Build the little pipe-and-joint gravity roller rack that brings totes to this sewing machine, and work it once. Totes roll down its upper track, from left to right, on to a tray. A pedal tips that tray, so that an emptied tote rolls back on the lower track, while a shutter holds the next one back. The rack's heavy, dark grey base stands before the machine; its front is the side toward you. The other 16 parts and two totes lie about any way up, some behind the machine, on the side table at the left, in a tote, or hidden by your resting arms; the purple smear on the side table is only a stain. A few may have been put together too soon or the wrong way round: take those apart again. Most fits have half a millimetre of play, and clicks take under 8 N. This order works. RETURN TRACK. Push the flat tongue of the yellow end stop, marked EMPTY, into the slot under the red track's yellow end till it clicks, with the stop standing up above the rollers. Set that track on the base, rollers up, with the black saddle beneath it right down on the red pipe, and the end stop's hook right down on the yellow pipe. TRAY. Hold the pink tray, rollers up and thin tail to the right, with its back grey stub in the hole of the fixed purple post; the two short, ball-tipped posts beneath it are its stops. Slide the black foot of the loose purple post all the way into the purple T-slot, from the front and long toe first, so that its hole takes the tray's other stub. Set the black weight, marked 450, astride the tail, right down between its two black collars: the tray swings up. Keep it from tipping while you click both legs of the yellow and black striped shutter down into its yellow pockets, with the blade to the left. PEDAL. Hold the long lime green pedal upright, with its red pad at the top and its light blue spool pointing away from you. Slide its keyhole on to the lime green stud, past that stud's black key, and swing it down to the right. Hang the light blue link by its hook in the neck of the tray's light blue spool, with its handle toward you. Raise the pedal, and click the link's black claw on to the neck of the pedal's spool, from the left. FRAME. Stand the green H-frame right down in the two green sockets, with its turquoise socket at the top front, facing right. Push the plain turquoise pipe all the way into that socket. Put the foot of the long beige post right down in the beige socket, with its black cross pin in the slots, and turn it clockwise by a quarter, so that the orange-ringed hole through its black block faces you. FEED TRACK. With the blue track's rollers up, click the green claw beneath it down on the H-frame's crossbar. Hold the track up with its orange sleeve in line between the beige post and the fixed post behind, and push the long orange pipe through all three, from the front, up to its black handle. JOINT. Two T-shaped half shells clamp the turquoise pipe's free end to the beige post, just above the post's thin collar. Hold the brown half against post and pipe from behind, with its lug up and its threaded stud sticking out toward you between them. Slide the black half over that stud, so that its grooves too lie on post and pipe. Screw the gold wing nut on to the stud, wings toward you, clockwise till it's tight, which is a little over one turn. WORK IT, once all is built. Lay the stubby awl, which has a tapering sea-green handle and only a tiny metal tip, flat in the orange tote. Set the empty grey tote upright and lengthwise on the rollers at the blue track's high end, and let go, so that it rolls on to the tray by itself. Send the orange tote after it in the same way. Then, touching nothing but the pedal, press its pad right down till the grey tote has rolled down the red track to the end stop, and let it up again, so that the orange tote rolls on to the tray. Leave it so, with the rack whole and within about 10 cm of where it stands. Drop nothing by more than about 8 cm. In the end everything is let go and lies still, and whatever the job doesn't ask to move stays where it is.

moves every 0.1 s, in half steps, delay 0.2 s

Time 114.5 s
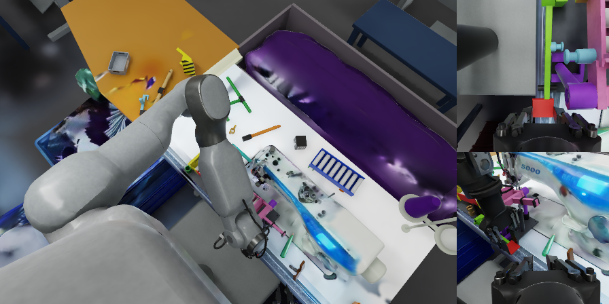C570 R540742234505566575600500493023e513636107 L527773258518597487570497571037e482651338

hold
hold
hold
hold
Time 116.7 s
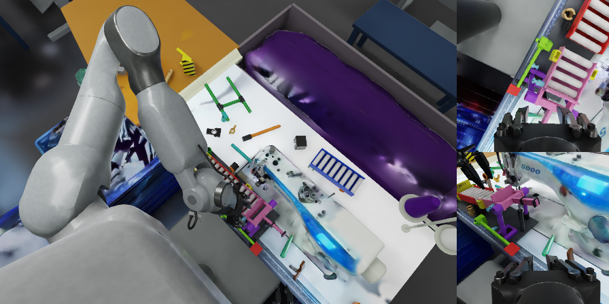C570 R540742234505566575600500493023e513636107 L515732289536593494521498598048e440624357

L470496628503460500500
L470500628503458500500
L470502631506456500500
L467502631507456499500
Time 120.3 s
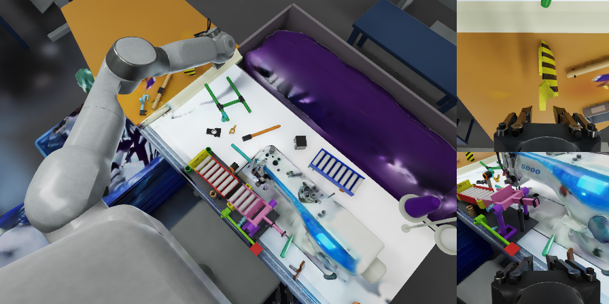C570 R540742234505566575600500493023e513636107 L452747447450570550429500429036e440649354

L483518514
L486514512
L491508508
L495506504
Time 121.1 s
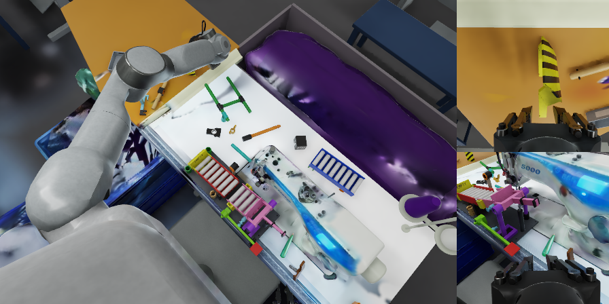C570 R540742234505566575600500493023e513636107 L448752450449570550430500429036e443654353

L500500500499500498464
L500500500499500498464
L498500501500500500476
L498498501500500500489
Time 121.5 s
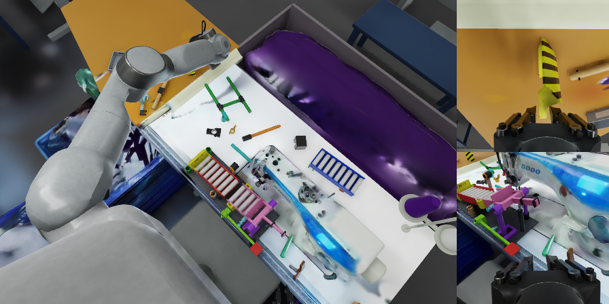C570 R540742234505566575600500493023e513636107 L449752450450571550430500429011e443654353

L498498501500500500489
L498500501500500500489
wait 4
R492472518504478483495 L500482500
R483444536507458465495 L500464500
R480434544510450460500 L509446474497504497490
R478438542512452458500 L519440442492508494490
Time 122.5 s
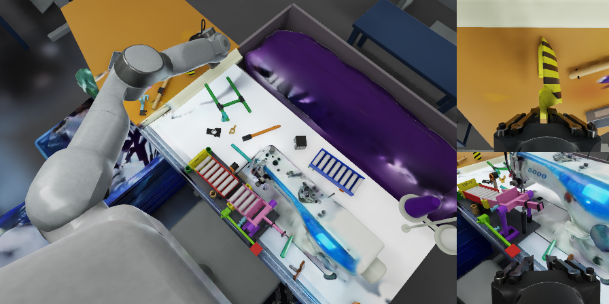C570 R538737238502564577599487508019e516634107 L448749451450571550430500429011e438650354

R480450538513454457500 L536450406485514489490
R480454538516454460500 L546462384483518486490
R483460536516454460500 L548470375481520487490
R485464534517454459500 L548472375483520486490
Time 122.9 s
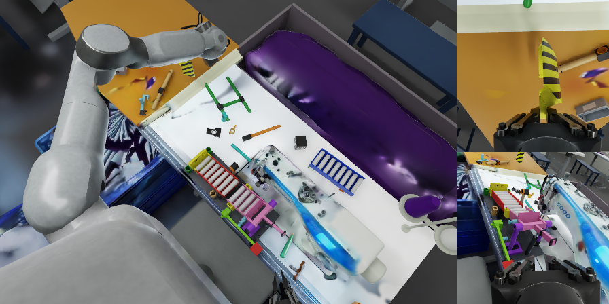C570 R533726245493556582582457537019e523632108 L452738435458578547426500433012e422638356

R485468534519454457500 L551474375483520486490
R486470533520454456500 L551474375481520484490
R486472533520456456500 L555476377481518484490
R486474533519456457500e565508523 L553478378481518484490
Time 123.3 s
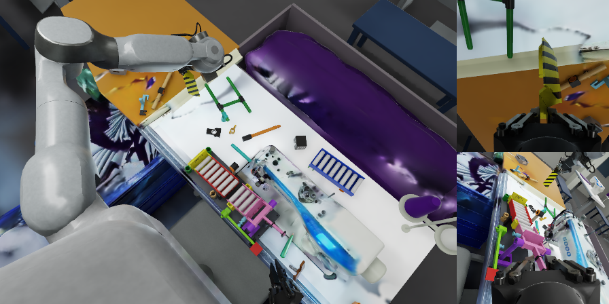C570 R529719253479548585543427552019e533633111 L461732407473588539417499444012e407632354

R483472533519454460500e572504528 L556480378481520484490
R485472531519452457500 L553480378481518484490
R488472532519454457500 L553480378480518486490
R486470533519454457500 L553480381483518486490
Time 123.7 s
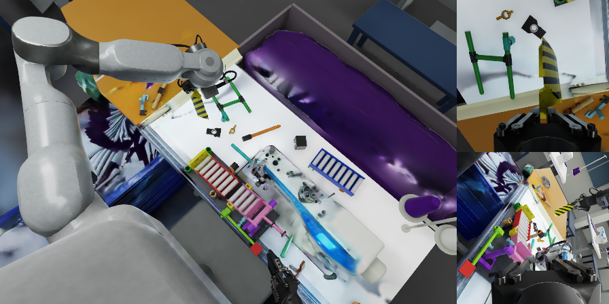C570 R526715257467545583507414550019e544634115 L471729386486594531411502454012e401630352

R486472533518452456500 L552480382483518486490
R486472533516452454500 L552480379481518484490
R485472531515452456500 L552480382481518484490
R482472531515452456500 L549480382483518486490
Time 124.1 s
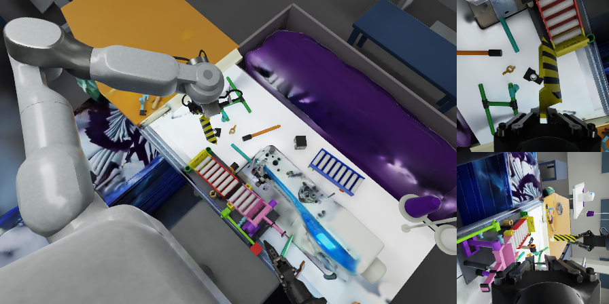C570 R524709264454549574460414532019e560631125 L483725358500599517406506466012e399630351

R479474531513450454500 L550482381483518486490
R479476531511450454500 L553484378481520484490
R478478529509450452500 L555488379480518486490
R476482531508452451500 L556492381481518487490
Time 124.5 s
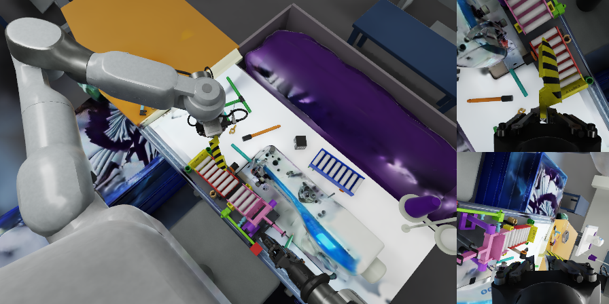C570 R521706269448558563431428510019e573624138 L492722337511599504404512475012e402631352

R475486529507452452500 L559496384483520486490e543534510
R474490528504450452500 L559500384481520484490e546542508
R475494529502450451500 L564504384479518484490
R474494531501450449500 L566508386480518486490
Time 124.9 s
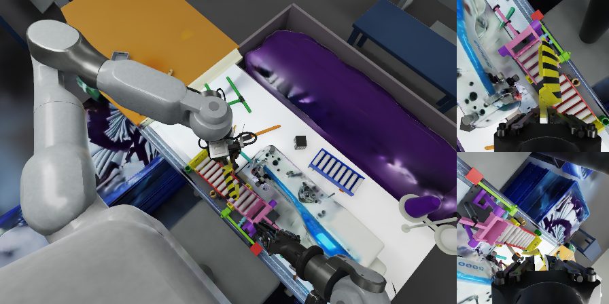C570 R518703276453575547412459477019e584609162 L507722311522597487403521487012e411637354

R482496518501470470500e505428598 L536506435488510492490
R488496508501488492500e497462542 L507502481
R499504496
hold
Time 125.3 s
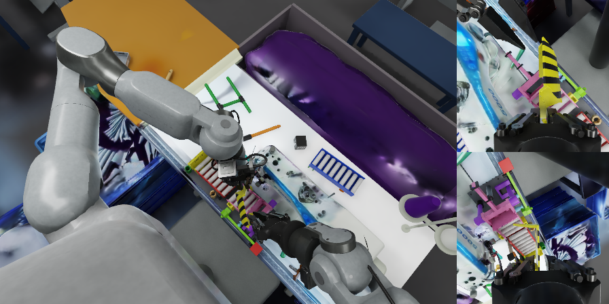C570 R515702279459582540411475462019e587599177 L513722300526594478404525491012e417641355

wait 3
R494512505
R491524511499500498500
R486532512e503486556
R482532513e503486558
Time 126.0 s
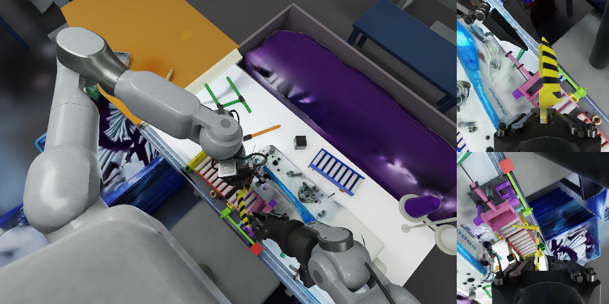C570 R514705281460582540411475462019e588598182 L513722300526594478404525491012e417641355

R487534506
R487530506
R490524506
R490520506
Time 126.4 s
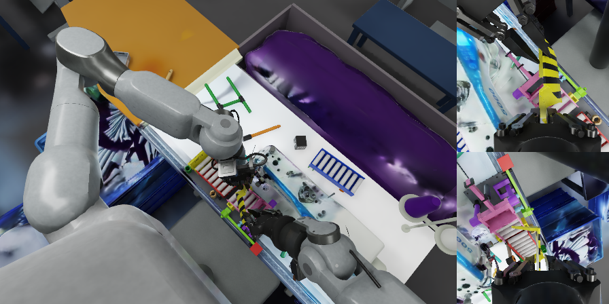C570 R512710283460583540411475462019e588597190 L513722299526594478404525491012e417641355

R494512505
R495506504
R498502504
hold
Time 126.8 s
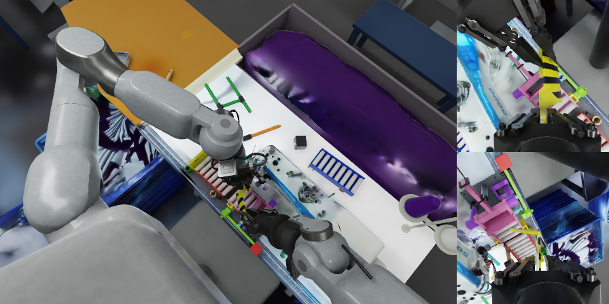C570 R510713284460583539411475462019e589599193 L513722300526594478404525491012e417641355

hold
hold
R500500500500502500481
R500500500498502501481
R499500498498500501490
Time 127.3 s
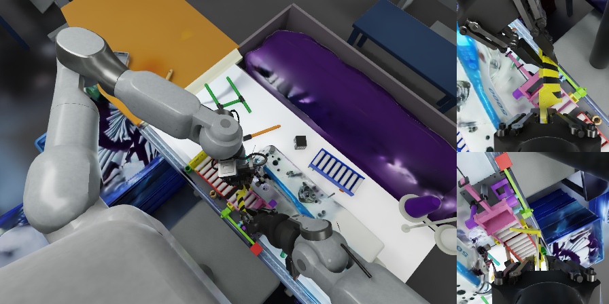C570 R511713284460583539411475462010e589599194 L513722300526594478404525491012e417641355

hold
hold
hold
hold
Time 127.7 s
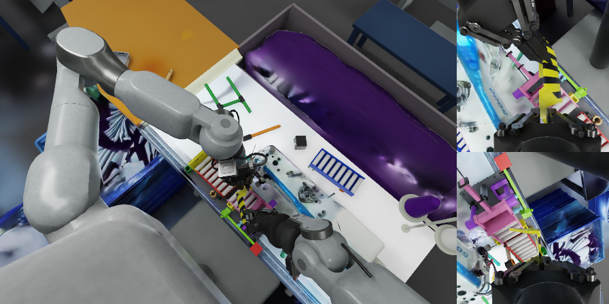C570 R510713284460583539411474462003e589599194 L513722299526594478404525491012e417641355

hold
hold
hold
L500500500501500502516
L500500500501500502516
L502500499500500500513
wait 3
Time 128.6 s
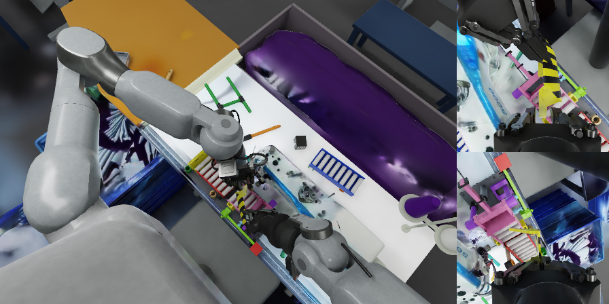C570 R510713284460583539411474462003e589599194 L513722299526594478403524491026e417640355

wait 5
L497490503
L491478505
L486452512
L485432516
L455452536489482493500
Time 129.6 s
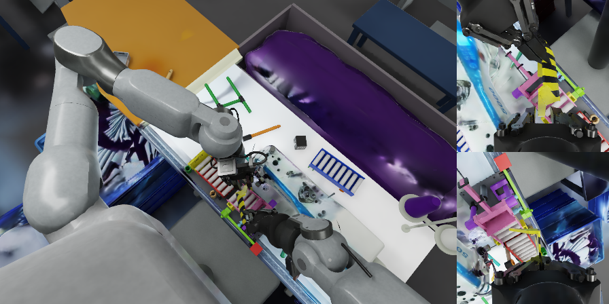C570 R510713284460583539411474462003e589599194 L511716301525594478403523490026e409638353

L422482554478462493500
L396510566478450493500
L394518564481450487500
L386526561481450487500
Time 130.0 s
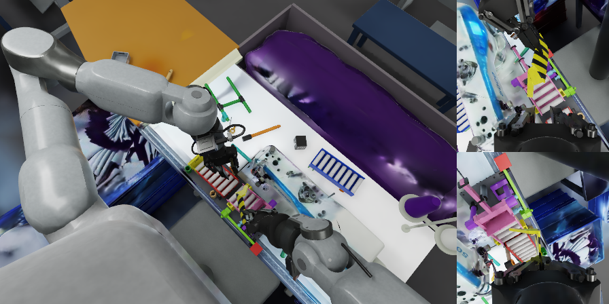C570 R510713284460583539411474462003e589599194 L498713311536590474410526466026e388632343

L386532561480450488500
L387538562478448490500
L387542568477446491500e451414413
L387548568474444491500e478420440
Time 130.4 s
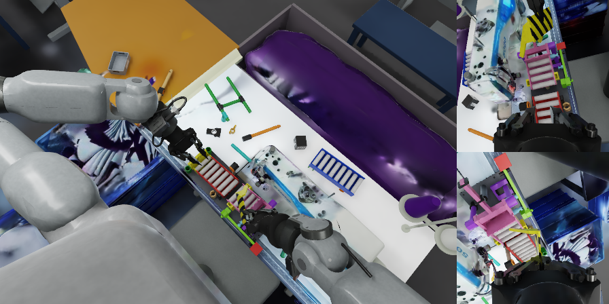C570 R510713284460583539411474462003e589599194 L477718323555581478432528432026e361620320

L385554569475444492500
L386560566474442494500
L390562565471442493500
L393564565472444495500e513490518
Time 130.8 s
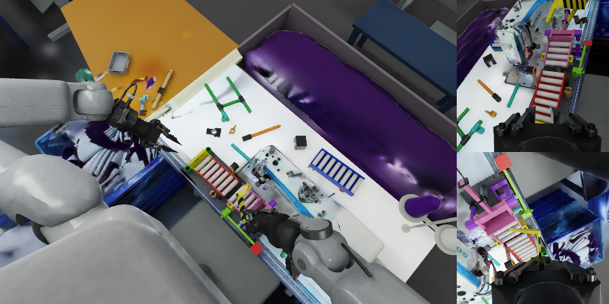C570 R510713284460583539411474462003e589599194 L457727336569571488468516407026e356609310

L393568565473444497500e517498533
L432544534484468500500
L470520508497492503500
hold
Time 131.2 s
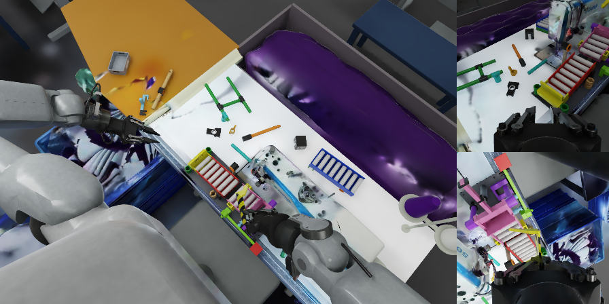C570 R510713284460583539411474462003e589599194 L439738347574567502503499400026e358607312

hold
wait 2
R484502519513520512497
R467506536525542526497
R454528529516554528497
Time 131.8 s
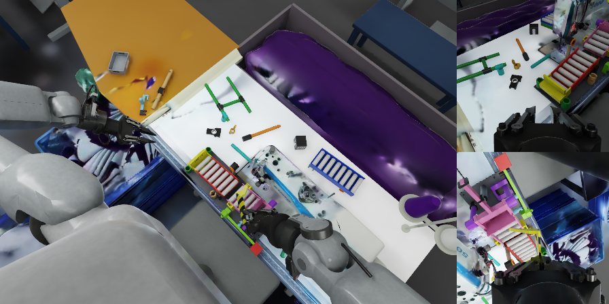C570 R510712288460579546409475466003e590603194 L439738347574567502503500400026e358608313

R452544530507558523497
R447544530488552523497
R445544528473548523497
R459522541466542521497
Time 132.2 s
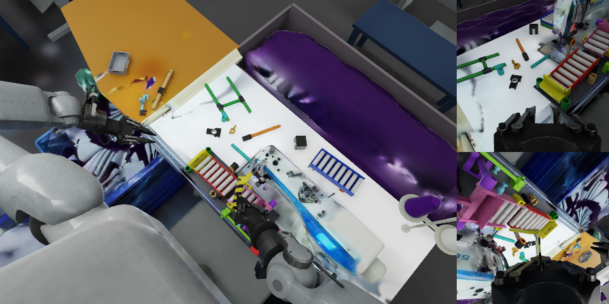C570 R505719295473571565408460506003e592619201 L439738347574567502503500400026e358608313

R460512537459536522497
R480510544455532518497
R487516546451526516497
R509532553452520509497
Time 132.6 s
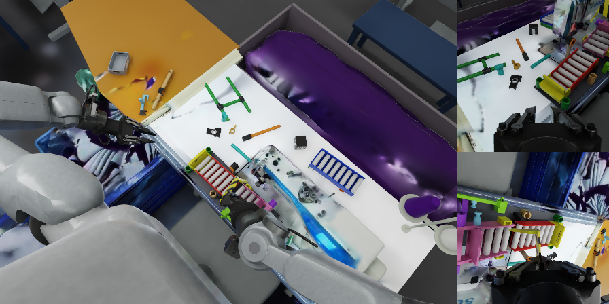C570 R500725301480586546422457546003e589628220 L439738347574567502503500400026e358608313

R525546557456516504497
R518530537474510501497
R503508521
R496500501
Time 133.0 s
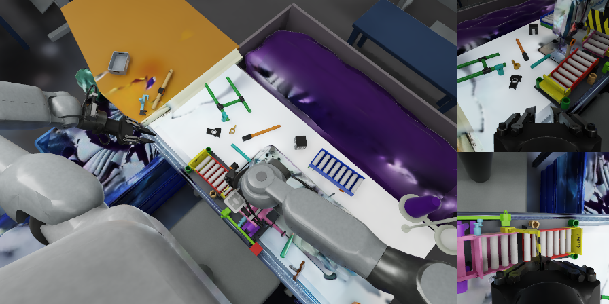C570 R503732309481596521431471567003e584630233 L439738347574567502503500400026e358608313

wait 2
R499504498
R499508496501500502497
R499510496
R502512496
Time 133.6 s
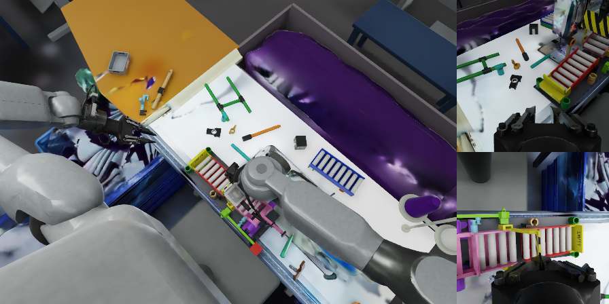C570 R502733309480596522431471566003e583631234 L439738347574567502503500400026e358608313

R503512497
R503512497
R503512497
R503512497
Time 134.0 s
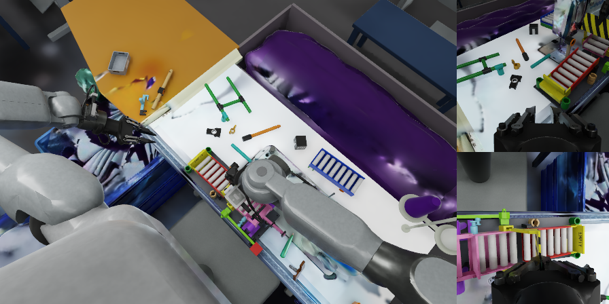C570 R503735308480596522431470566003e583632234 L439738347574567502503500400026e358608313

R503510497e503514492
R503512497e503516492
R503512497
R503510497
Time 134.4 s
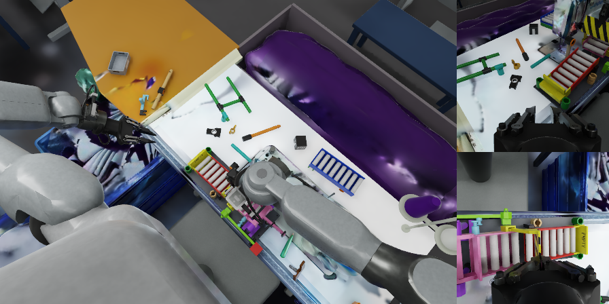C570 R503737308480596521431471566003e583633233 L439738347574567502503500400026e358608313

R503510497
R503512497
R503512497
R505512496
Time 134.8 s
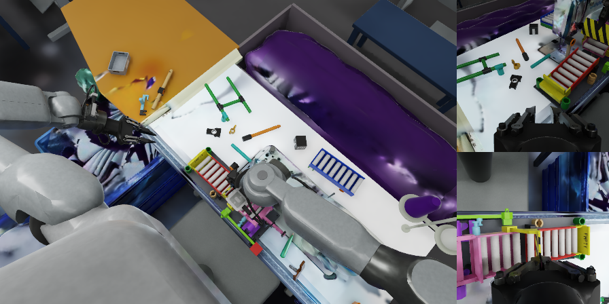C570 R503738307480596522431470566003e584635233 L439738347574567502503500400026e358608313

R505512496
R503512497
R505514496
R505514496
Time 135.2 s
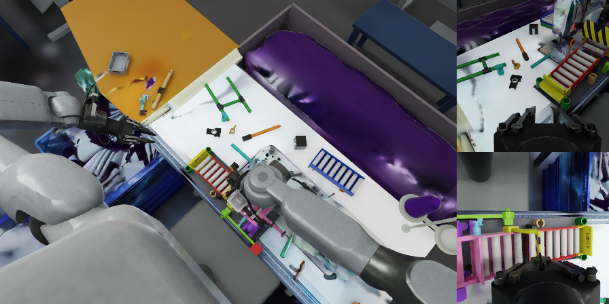C570 R504740307480595522431470566003e584636232 L439738347574567502503500400026e358608313

R505512496
R503508497
R503508497
R503508497
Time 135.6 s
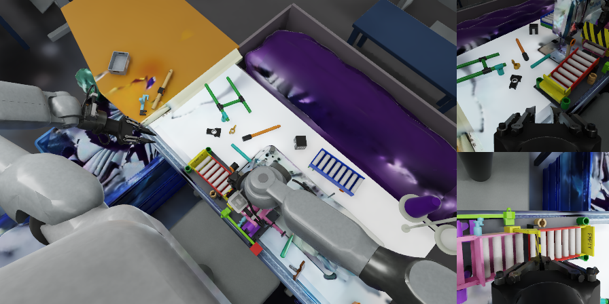C570 R504741307479595522431470566003e584636232 L439738347574567502503500400026e358608313

R503508497
R505508496
R505508496
R503508497
R502508496
R503508495500500500516
R505508496500500500516
R503506495498502501512
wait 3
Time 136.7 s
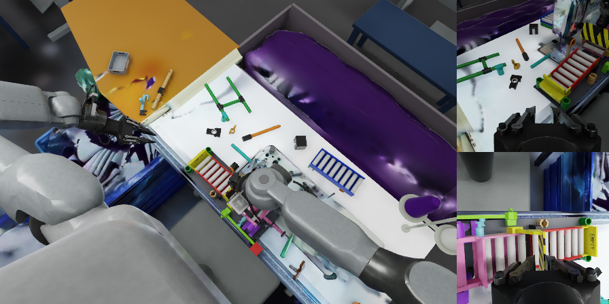C570 R505743306479595521431470566017e584637231 L439738347574567502503500400026e358608313

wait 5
R500490500 L551496517499504496540
R498480501502498499500 L602492533499506493540
R506460498 L631486546499508490530
R511444491 L626490542498508491511
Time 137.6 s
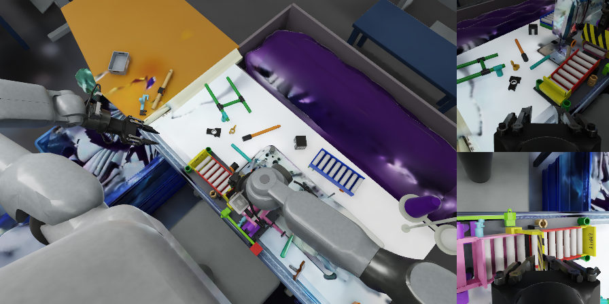C570 R504740306479595522431470566017e585635229 L452738350576565499500498400061e361613318

R522444471503520510500 L624496541498508491500
R528450450504540520500 L626500540498508491500
R535476430502550527500 L625506535499508493500
R534492426503556531500 L624512531499508496500
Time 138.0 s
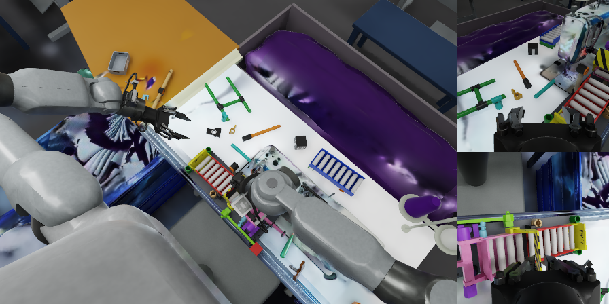C570 R507730301476593527444464574017e588634218 L475738356579561493494496400067e368624329

R538512418502558533500 L624518525497508497500
R538520418502558533500 L626520524499508498500
R541526415499560533500 L625522522e576574540
R541530412496560532500 L626522521500504500500e578576533
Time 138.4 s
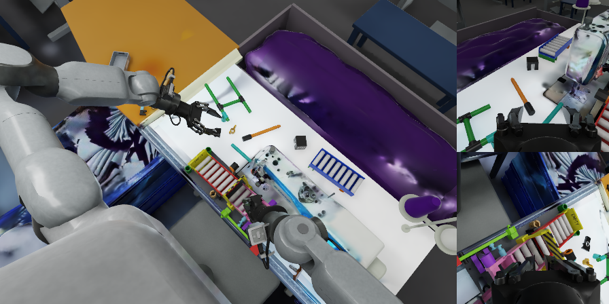C570 R514730287468584544493452587017e590639183 L504742361579559486487494401067e385639342

R541528412497560534500 L623524518500500503500
R542528411497560534500 L623524521501498504500
R544526410497558534500 L625524514502496506500
R544522413497558534500 L623532508505492509500
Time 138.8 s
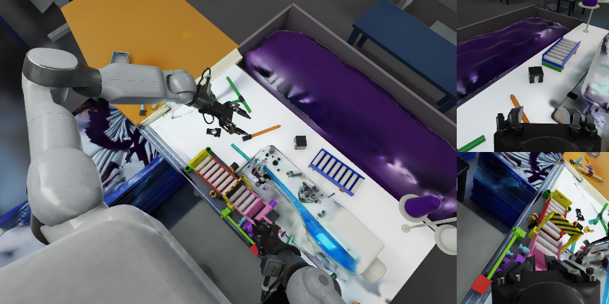C570 R520733274470577557535454581017e583639157 L527747362578561485486493401067e401650348

R544520413497560534500 L614544492508490509500
R541518412497558534500 L607556480508488509500e589564490
R537520411497558534500 L584558473505490509500e577562482
R538522412498558531500 L570552474504490507500
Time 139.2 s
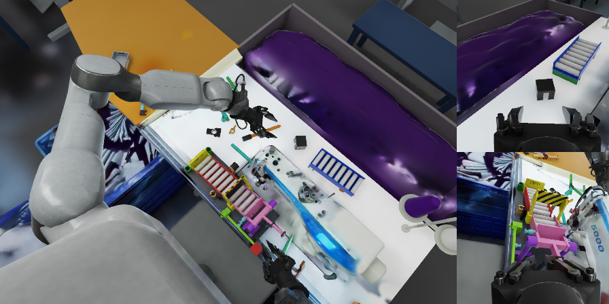C570 R528735260477569569575467557017e571631136 L551757361574567494493498400067e420660350

R534528410496558532500 L552542487505492506500
R532530412495558531500 L546534487505494503500
R531534413493558529500 L521522497
R526534417495558528500 L504508499
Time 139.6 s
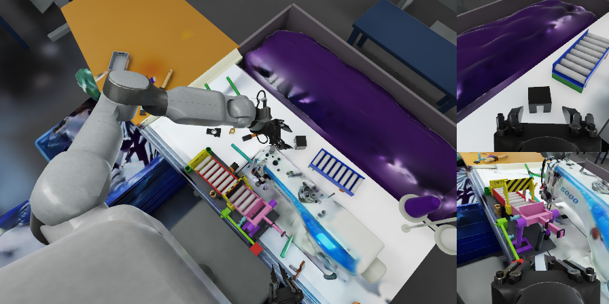C570 R536738245493565576597488519017e564622128 L564766356572570500499502400067e432669347

R510524447496534517500 L495502507
R495514478497508505500 L497502505
L497502505
L497502505
